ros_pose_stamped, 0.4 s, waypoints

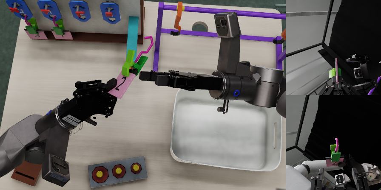R 339 4 360, -14 91 40, 39 42 -82, 63. L 318 73 370, 32 -70 64, -28 -71 -64, 3. Camera 124 9 975, 28 2 -96, 7 -100 0
right_pose: {position: {x: 0.3390, y: 0.0037, z: 0.3605}, orientation: {x: -0.522, y: -0.167, z: -0.132, w: 0.826}}
right_gripper: {position: 0.0633}
left_pose: {position: {x: 0.3176, y: 0.0728, z: 0.3700}, orientation: {x: 0.204, y: -0.372, z: 0.903, w: 0.069}}
left_gripper: {position: 0.0026}

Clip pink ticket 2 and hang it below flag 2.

right_pose: {position: {x: 0.3386, y: -0.0006, z: 0.3697}, orientation: {x: -0.513, y: -0.155, z: -0.128, w: 0.834}}
right_gripper: {position: 0.0632}
left_pose: {position: {x: 0.3177, y: 0.0596, z: 0.3698}, orientation: {x: 0.227, y: -0.343, z: 0.904, w: 0.114}}
left_gripper: {position: 0.0000}
